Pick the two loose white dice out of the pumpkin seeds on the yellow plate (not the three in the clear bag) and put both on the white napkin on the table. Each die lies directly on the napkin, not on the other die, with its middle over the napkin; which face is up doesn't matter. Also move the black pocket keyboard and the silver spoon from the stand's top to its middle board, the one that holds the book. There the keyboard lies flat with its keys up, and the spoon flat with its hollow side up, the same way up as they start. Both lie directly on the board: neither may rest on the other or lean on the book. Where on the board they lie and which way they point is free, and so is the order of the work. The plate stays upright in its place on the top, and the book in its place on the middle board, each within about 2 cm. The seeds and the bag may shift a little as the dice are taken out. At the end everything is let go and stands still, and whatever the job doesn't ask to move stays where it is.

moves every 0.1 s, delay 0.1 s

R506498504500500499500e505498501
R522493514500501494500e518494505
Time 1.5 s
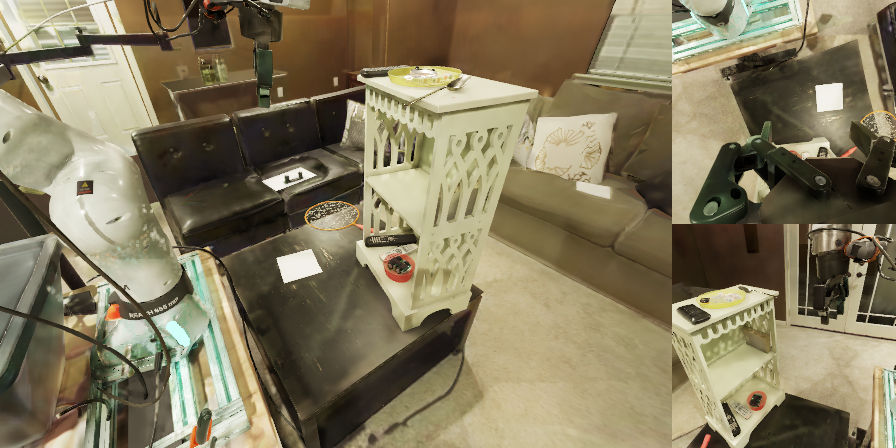C535 R463543414484599499476497597088e387479335

R547487531499502488500e538488511
R573480553499504481500e561483522
R593476578500505477500e580482538
R605477602501505473500e590485557
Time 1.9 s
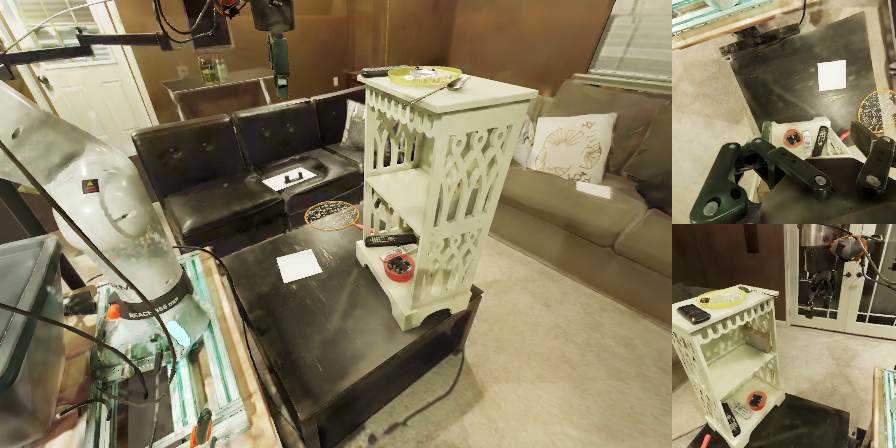C535 R480538425503600500479500598088e396476339

R578485581501504481500e570491550
R576489594502504479500e567498563
R574487607504503475500e560507571
R556487584504502480500e544508556
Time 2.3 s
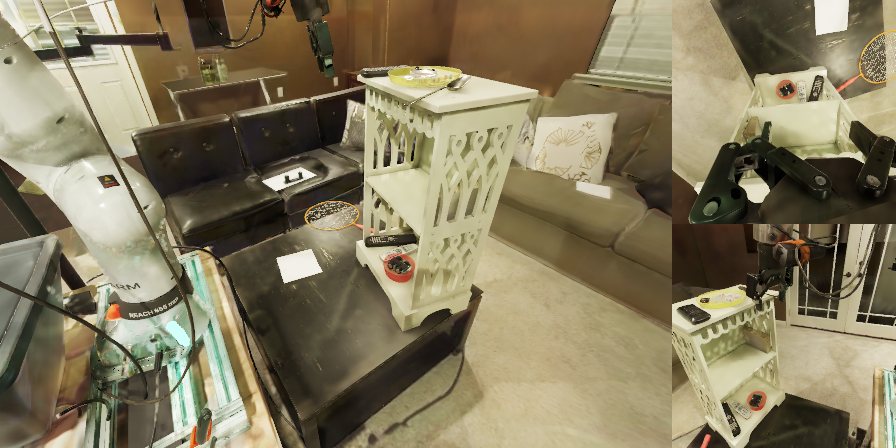C535 R504534451527596502482503598088e415474352

R548489595505501480500e539513563
R541489597506500479500e532518564
R535488596507499478500e526520563
R524491577506499483500e518518552
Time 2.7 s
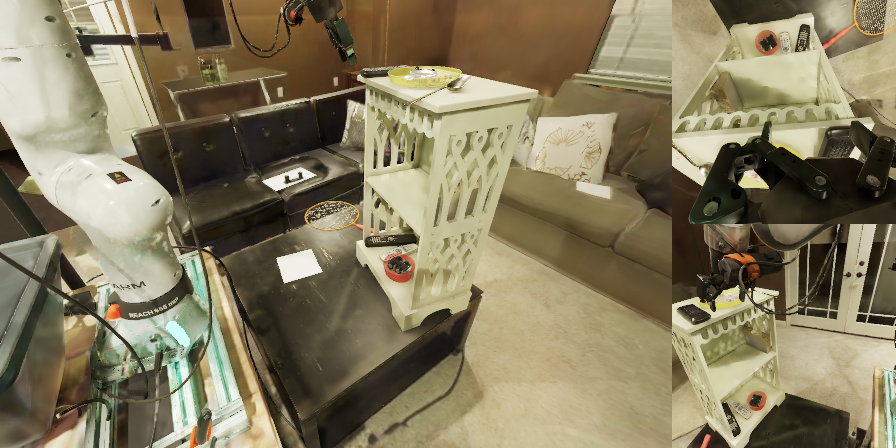C535 R516532478547588508481501598088e425477367

R516494548503500490500e510513535
R512493523501501494500
R511490508501501496500
R509490502501501497500
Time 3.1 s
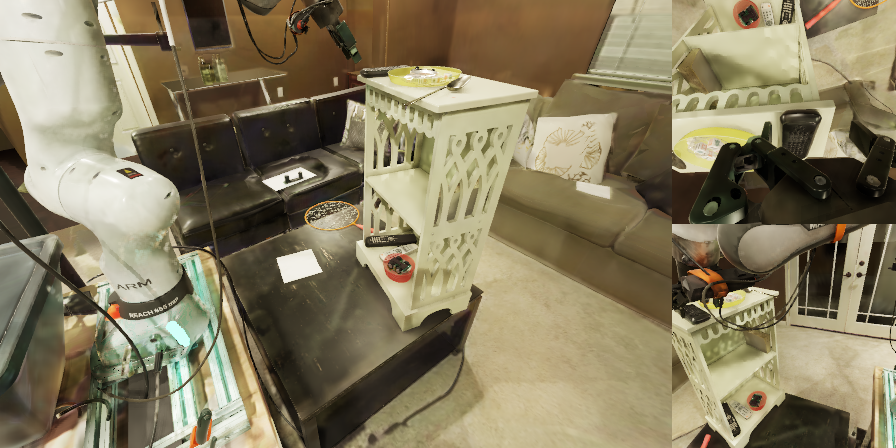C535 R519532490553584510481500598088e429480376

R506492501
R505495501
R503497502
R502499502
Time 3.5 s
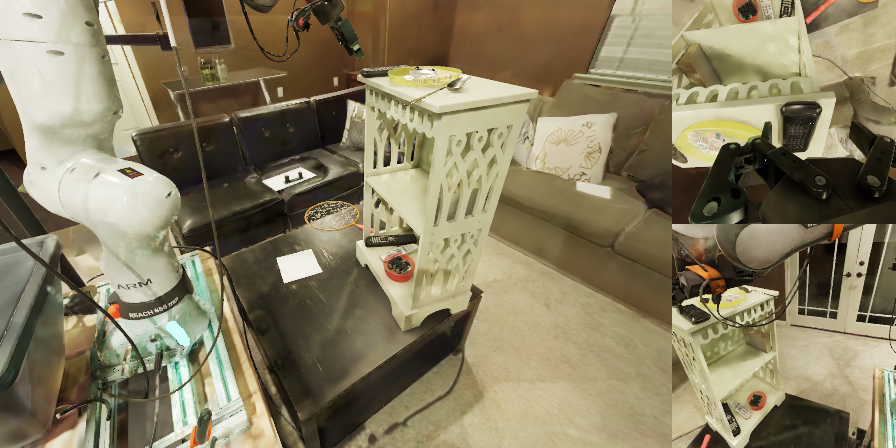C535 R520530490554583511481500598088e429480376

hold
hold
hold
hold
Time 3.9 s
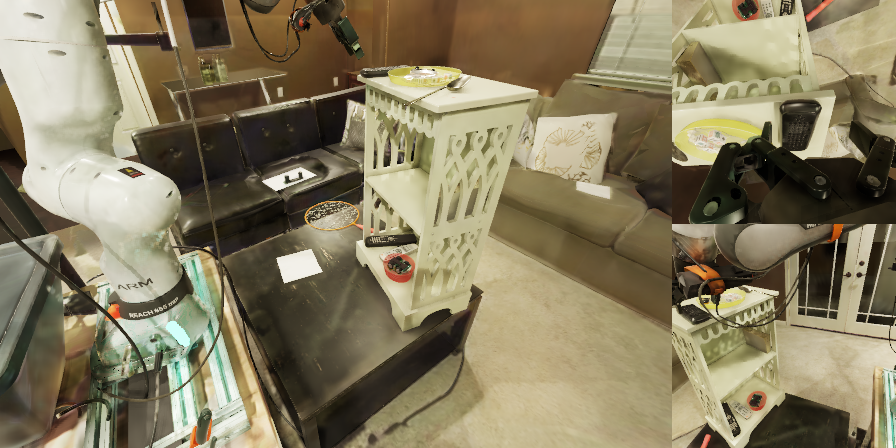C535 R521530490555583510481500598088e429481377

hold
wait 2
R508503498500500500484
R517507497500501500484
R520514498500501500487
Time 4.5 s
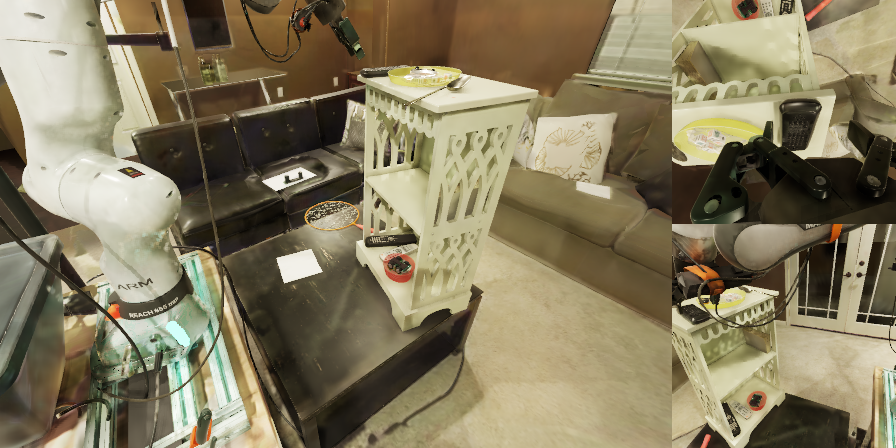C535 R522531490555583510482500598075e430481377

R520519501
R518522503
R517523503
R514520502
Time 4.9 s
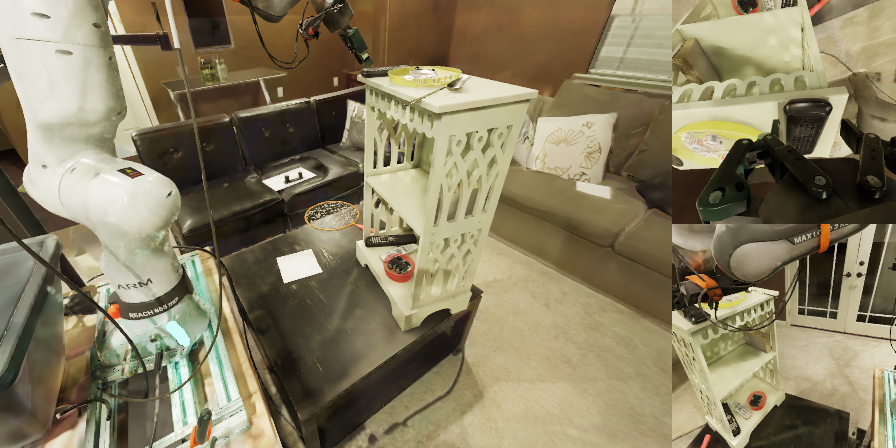C535 R528537490556583510483500598072e431482379

R512517501
R509512500
R506508499
R504504499500499501460
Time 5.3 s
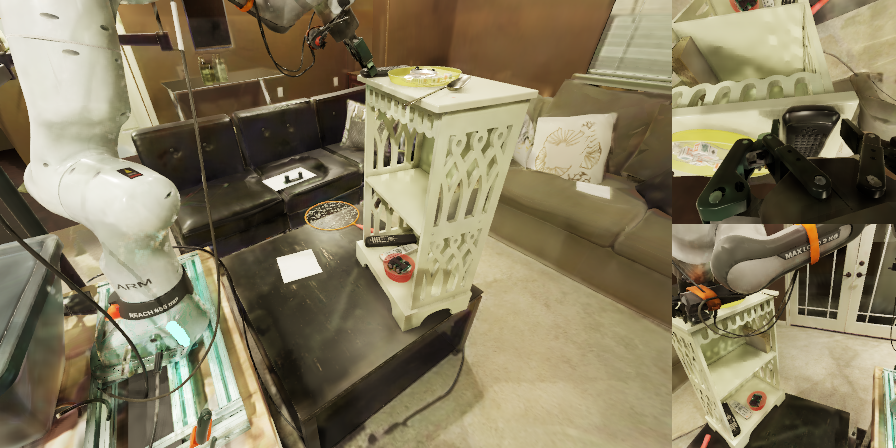C535 R531541491556583510483500598072e433483381

R503502498500499501460
R502501498500499501460
R502501498500499501460
R502501498500499501460
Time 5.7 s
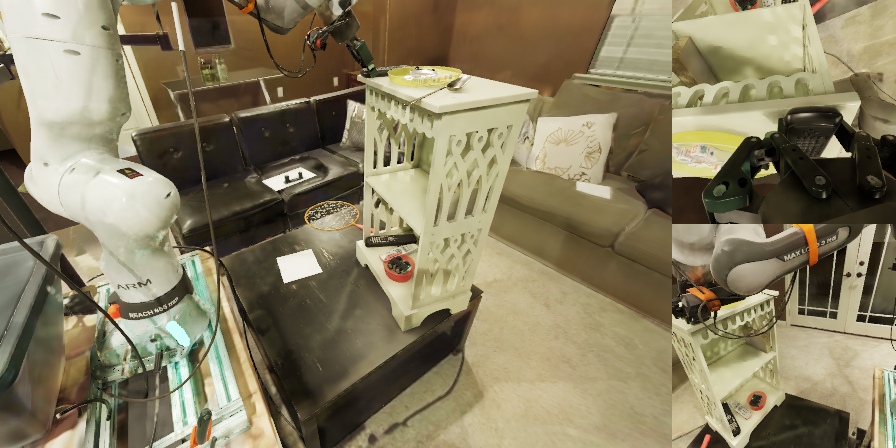C535 R531541491556583510483500598060e433484381

R502501498500499501460
R501501498
hold
R498501500
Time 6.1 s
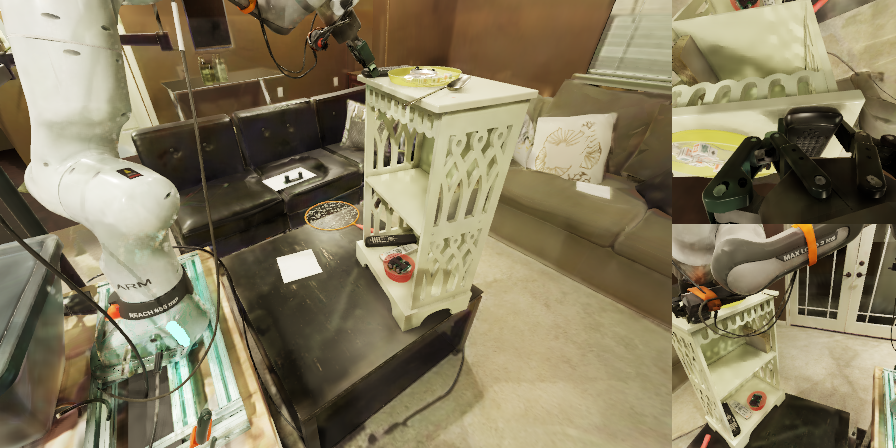C535 R532541490556582509483500598060e433484381

R497501501
R491492500
R485482498
R478469496
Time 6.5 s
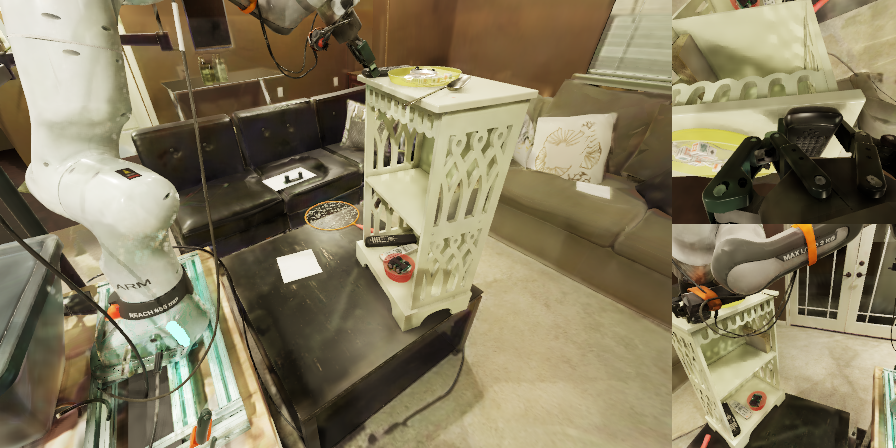C535 R531541491556582510481500598060e433483381

R473457492
R473457489
R475461489
R482475490
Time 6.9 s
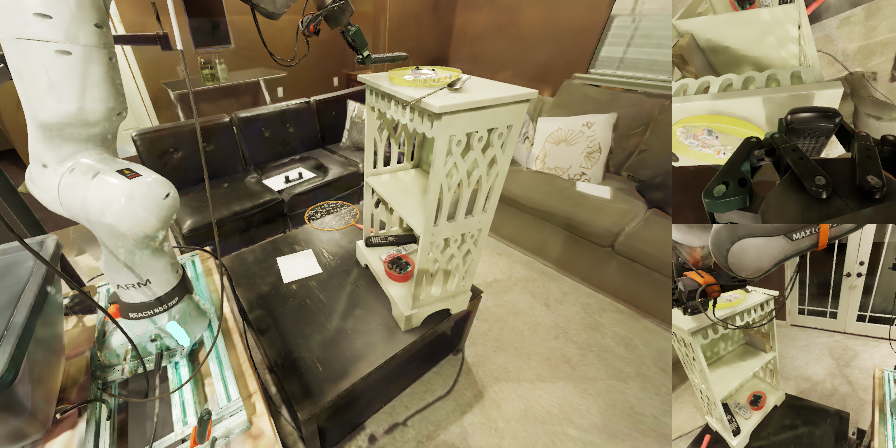C535 R525530491556582512481499598060e431482378

R488487492
R493495494
R495497495
R495497495
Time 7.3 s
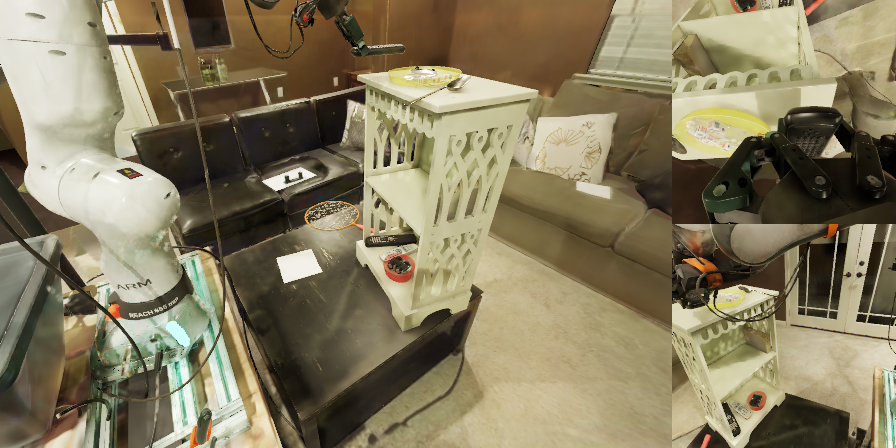C535 R524527490556582512481499598060e430481377

R495497495
R495496496
R497496497
R499497497
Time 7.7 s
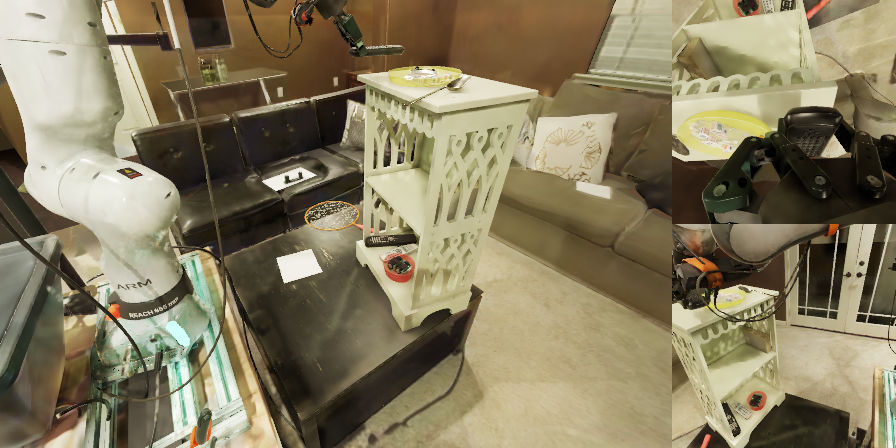C535 R522527489555583510481500598060e430481377

R501498498
R501500498
hold
hold
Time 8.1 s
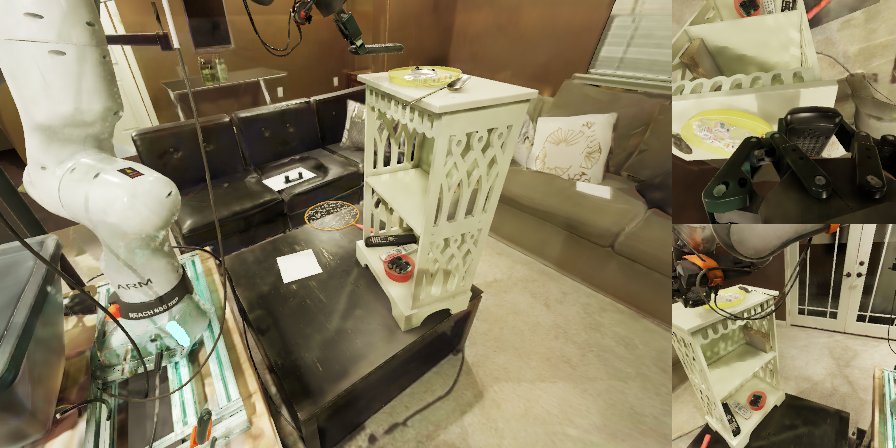C535 R522526489555583510482500598060e429480376

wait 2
R490501495
R481501490
R468501483500499500490
R459500477
R454500473500499499490
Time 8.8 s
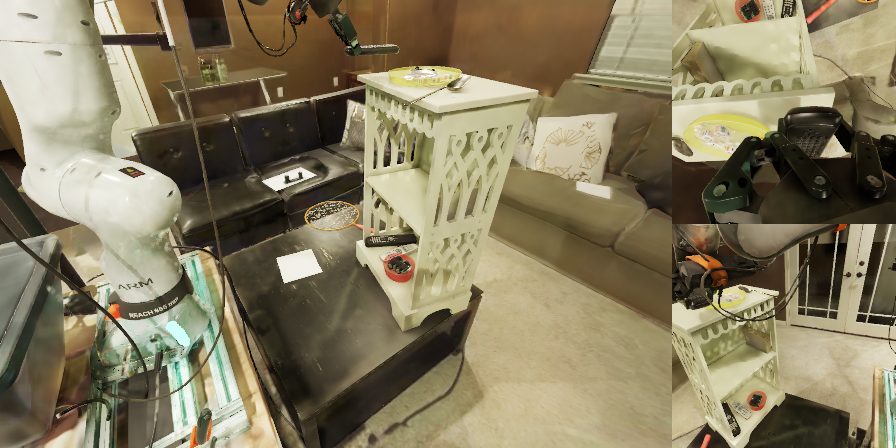C535 R516527487554584511480500598060e427479372

R452500470
R453500469
R455504468501500497490
R456507468501499497490
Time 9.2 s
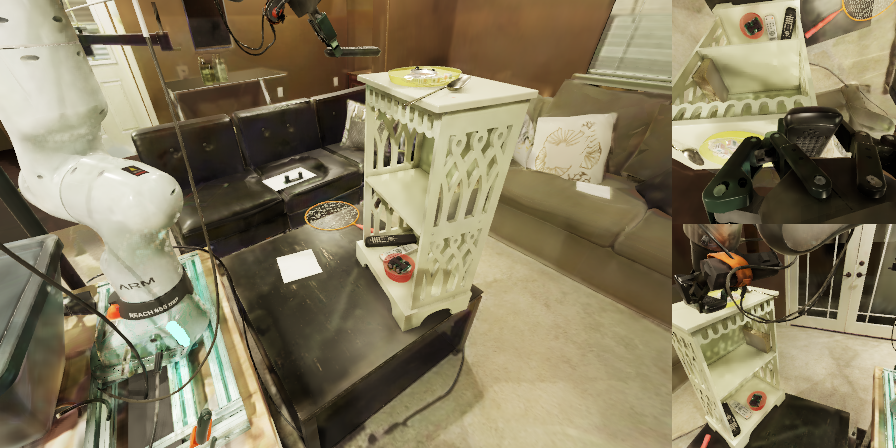C535 R502527481552585512478500598060e421476363

R461517469501499496490
R466524470501499496490
R477534475501498496490
R486541480502498496490
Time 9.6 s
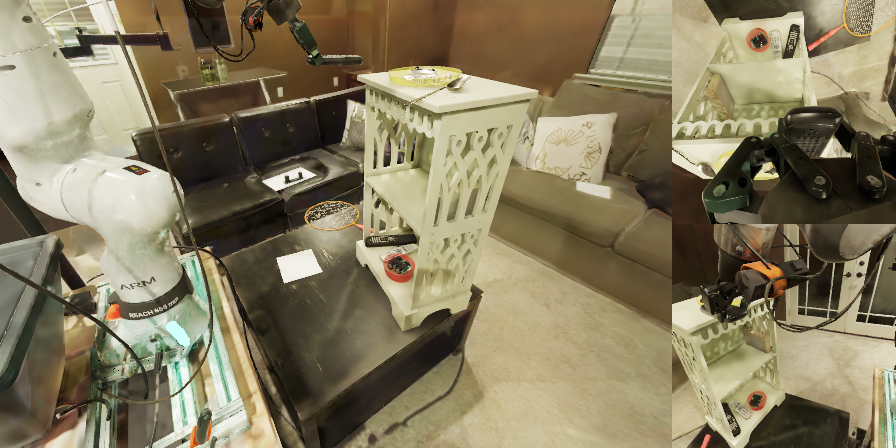C535 R490533473551585511477501597060e417474353

R496545486503498495490
R503547489503498495490
R508546491503498496490
R511545492503499496490
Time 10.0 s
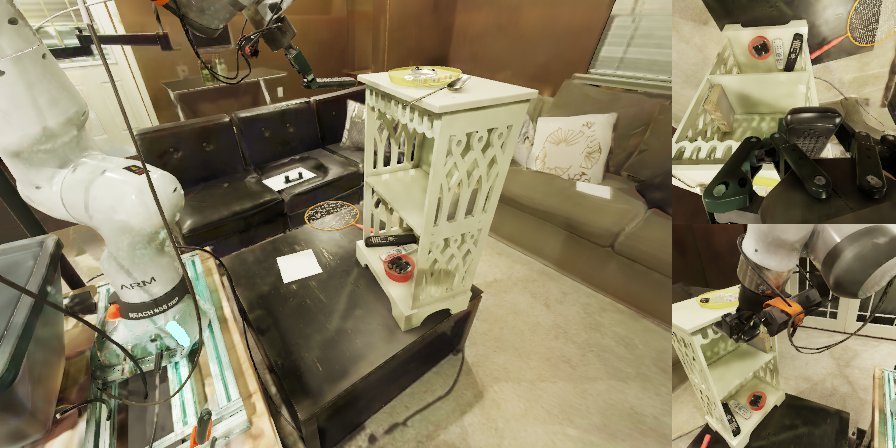C535 R488548470551585512474502597060e416474350

R513544494503499496490
R514544496503498496490
R516545499503498497490
R519545501503498497490
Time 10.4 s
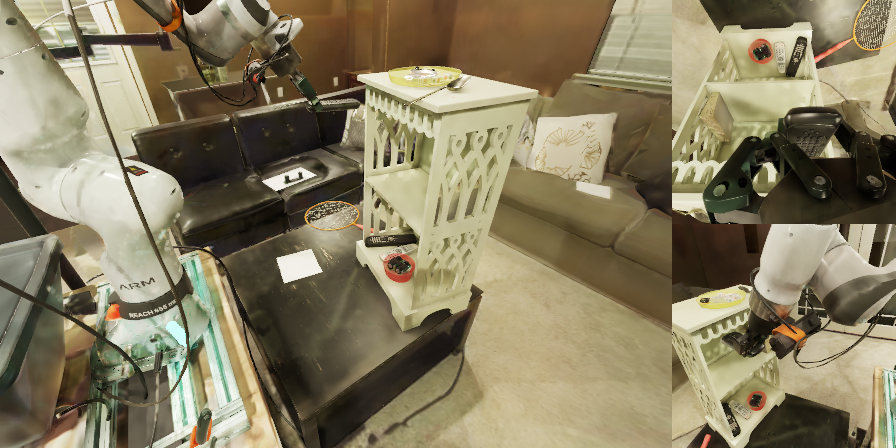C535 R491561467552584513473502596060e417474351

R523545504503498497490
R525544506503499498490
R528542509503499498490
R531541511502499498490
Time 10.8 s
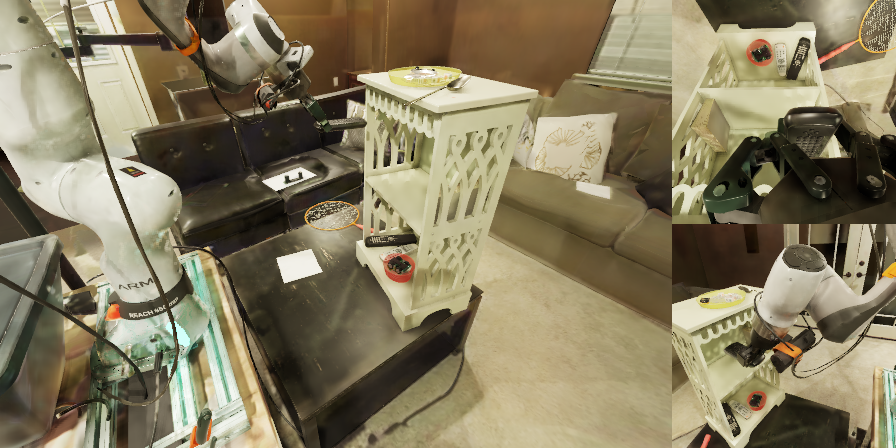C535 R497574466552584514472501596060e421475357

R533540513502499498490
R535538515502499498490
R537537518503499498490
R538536519503499498490
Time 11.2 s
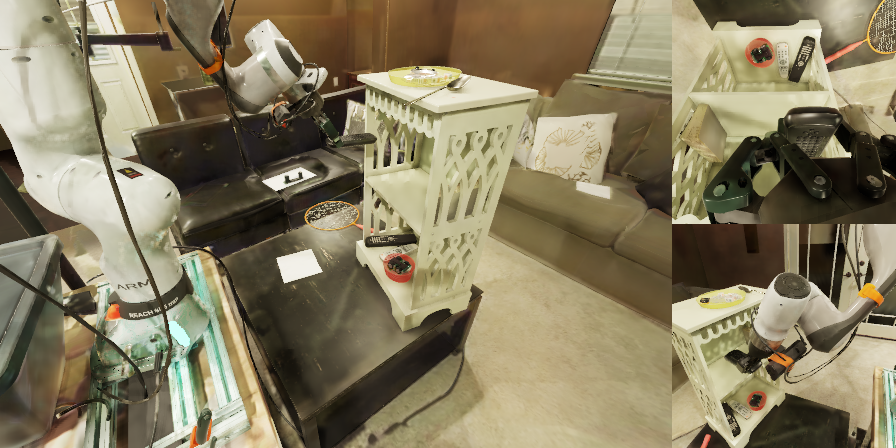C535 R506586466552584514471502596060e426477365

R538537520502498498490
R538538520502498498490
R538538520502498498490
R538539520503498498490
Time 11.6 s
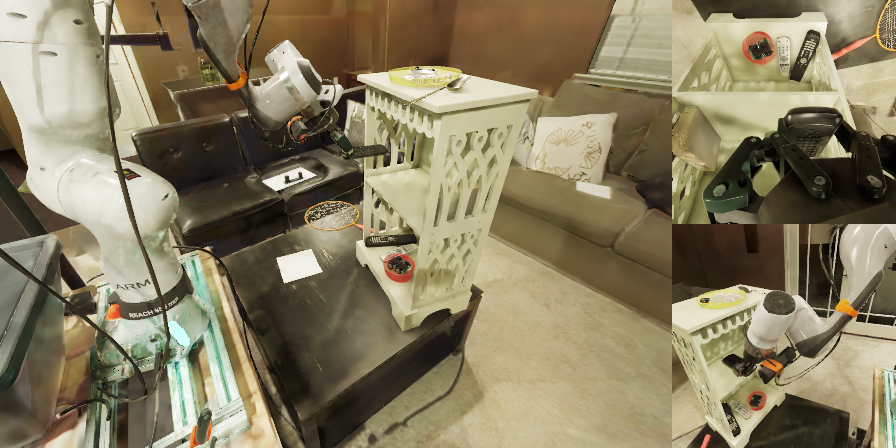C535 R516597468552584514470502595060e433481375

R538539520503499498490
R537539520503499499490
R537540521503498499490
R538540521503498499490
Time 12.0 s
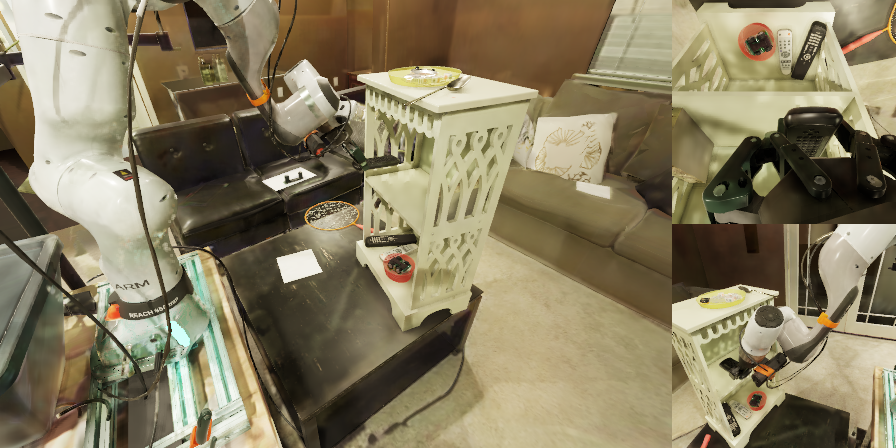C535 R525607470553584515470502595060e440487384

R538540520503498499490
R540537521502498499490
R539532522502498499490
R532524521502497499490
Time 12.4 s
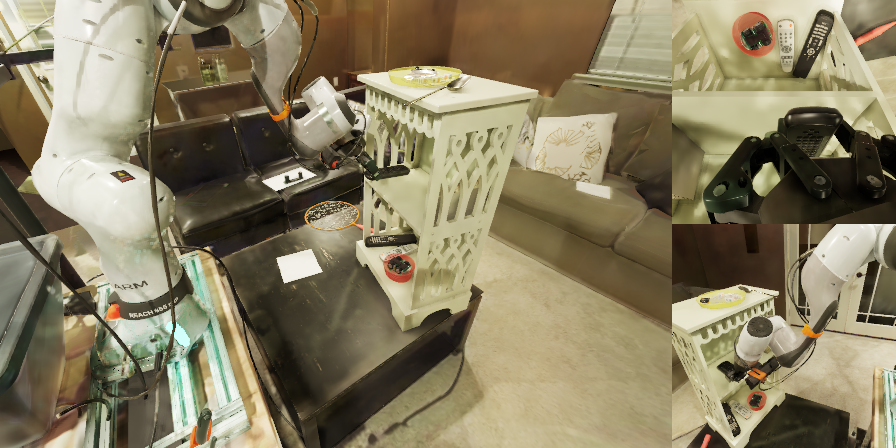C535 R536617473553583514470503595060e446495391

R527519521503497500490
R523516520503498501490
R519514519503498502490
R517513517503498502490
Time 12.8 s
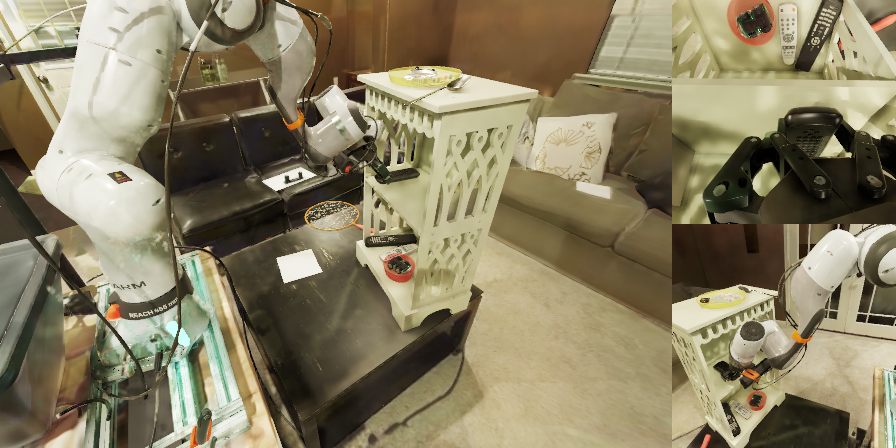C535 R545621476554583515469503595060e452501395

R514513515503498502490
R509511512502499502490
R506512511502499502490
R504513510502499502490
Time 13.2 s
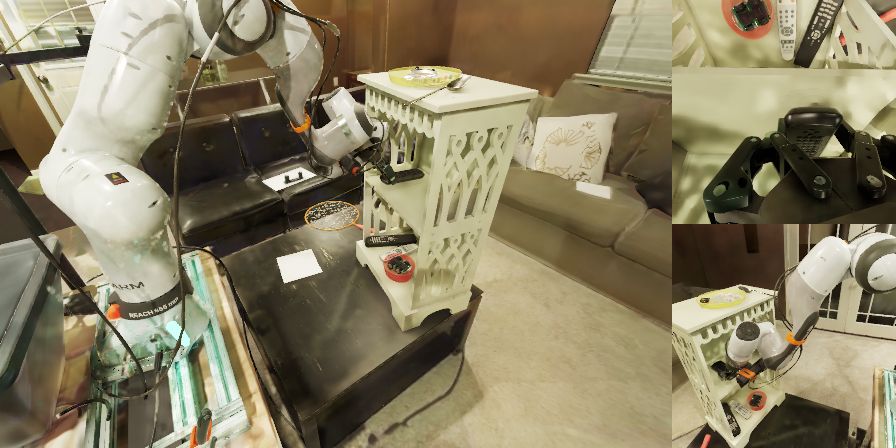C535 R548622477554583515469503595060e454504396

R504514509
R504515509
R504514508502499502490
R503512508503499502515
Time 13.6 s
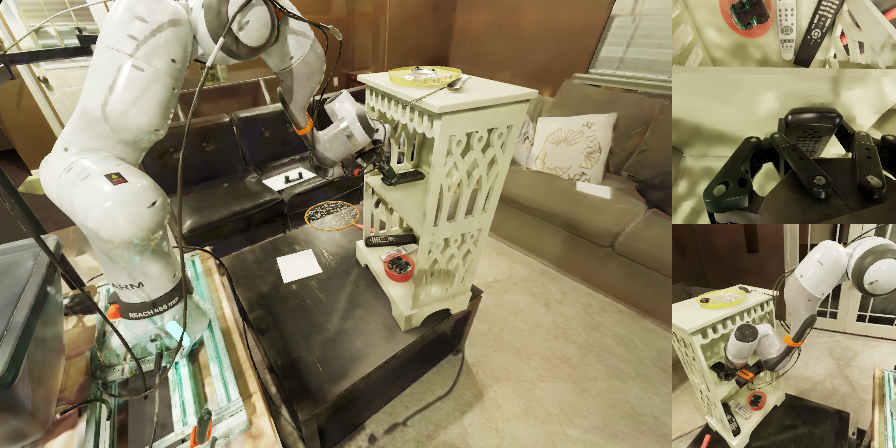C535 R549624478554583515469503595060e455506397

R501510508503499502515
R500508508503499502515
R499507507503499502509
R498508506503499502500
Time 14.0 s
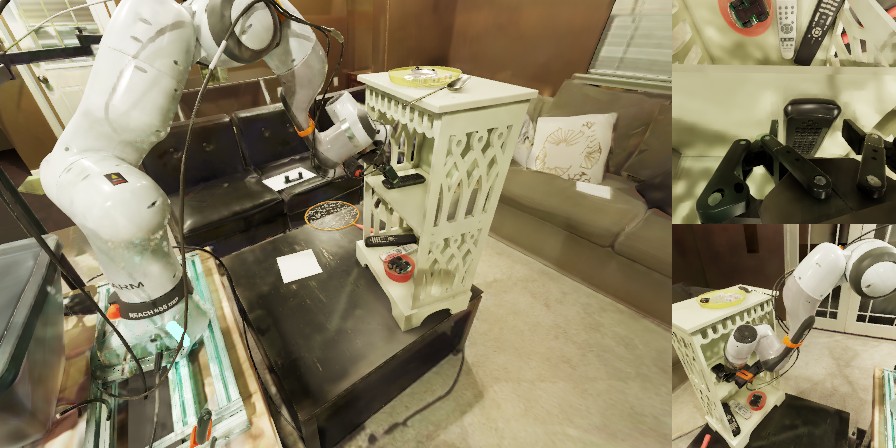C535 R550624478555582515469503595075e456507397

R498509505502499502500
R498509504
R499507503
R500503503
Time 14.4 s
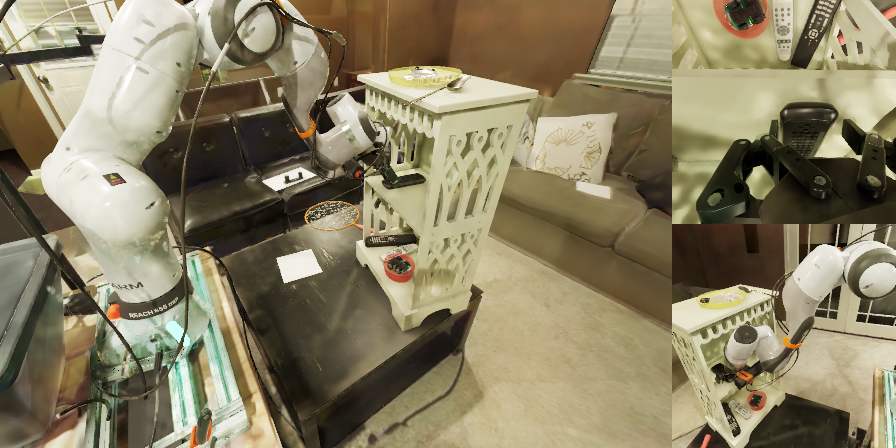C535 R550626479553583517469501595075e457508397

hold
hold
hold
hold
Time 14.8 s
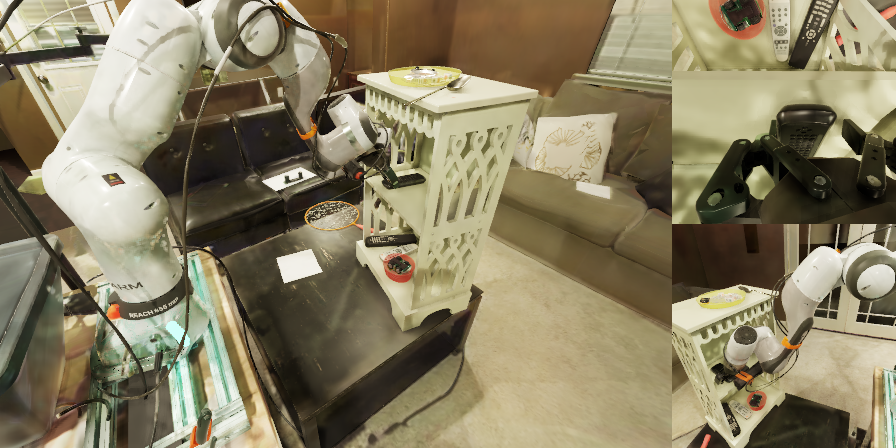C535 R550627480553583518468500595075e457508397

hold
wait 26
R491494496
R483488493
R469477486
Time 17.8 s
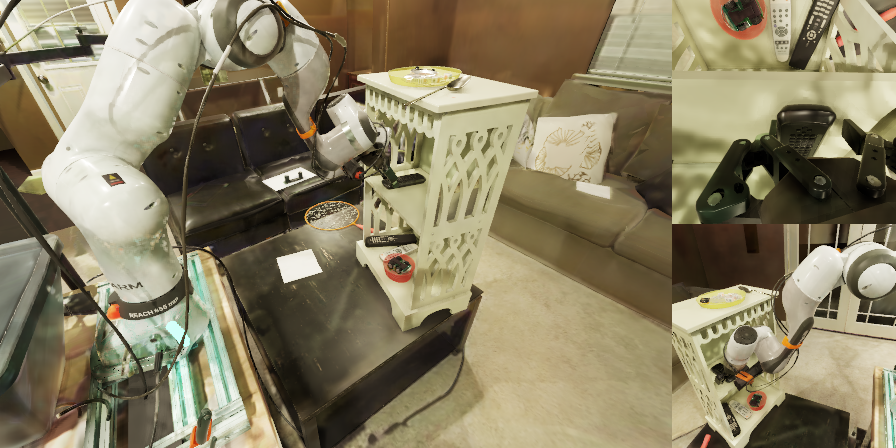C535 R548626480553583517467501594075e456506396

R459468479
R457458464502500500494
R458452451502499499494
R461448440503498499491
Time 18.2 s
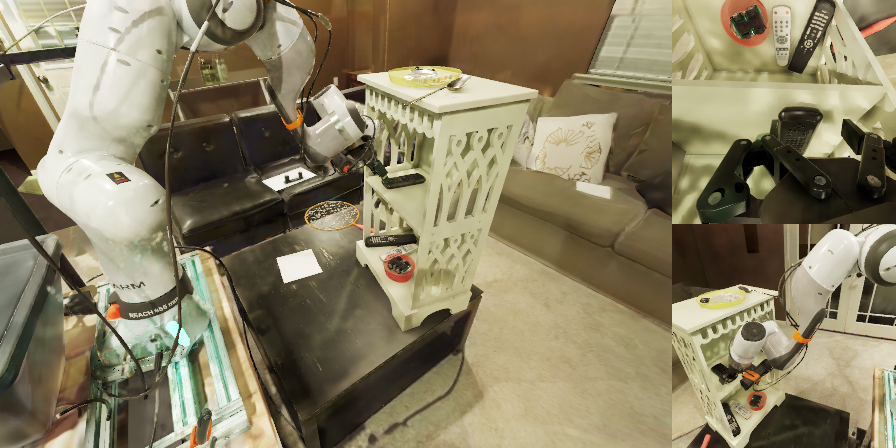C535 R538616474554582517466503594069e448496390

R462446437504497500500
R465443438504496500491
R468439441504496500495
R476434446504495500491
